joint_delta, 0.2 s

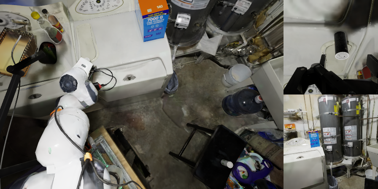R joints 39 12 24 -132 -19 177 14, 267 598 156, 21 51 -83, -92 39 1, 71. Camera 316 115 973, 14 19 -97, 80 -60 0

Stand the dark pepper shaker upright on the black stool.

R573568440592455467541499
